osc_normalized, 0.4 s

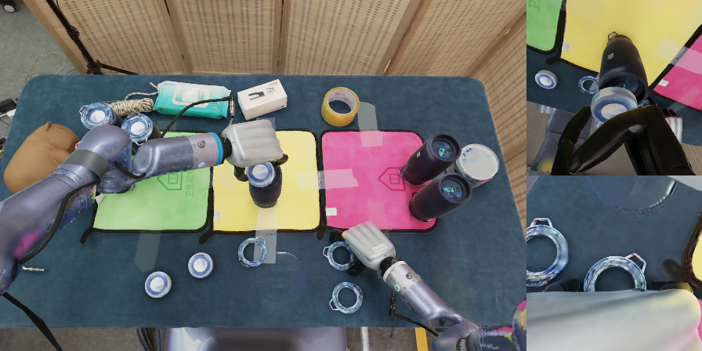R 345 -213 11, -23 41 -88, 88 47 -1, 79, tips -11 83 132, -20 148 143, -27 81 91, -40 84 74, -56 80 64. L 487 -5 210, -34 -16 -93, 44 -90 0, 58, tips 19 87 127, 35 134 144, 34 79 85, 49 83 74, 61 81 59. Camera 229 -18 865, 35 1 -94, 3 -100 0

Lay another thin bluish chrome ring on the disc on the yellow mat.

[0.000, 0.000, 0.000, 0.000, 0.000, 0.000, -0.66, 0.000, 0.000, 0.000, 0.000, 0.000, 0.000, 0.000, 0.000, 0.000, 0.000, 0.000, 0.000, 0.000, 0.000, 0.000, 0.043, -0.047, -0.022, 0.000, 0.000, 0.000, 0.21, 0.000, 0.000, 0.000, 0.000, 0.000, 0.000, 0.000, 0.000, 0.000, 0.000, 0.000, 0.000, 0.000, 0.000, 0.000]
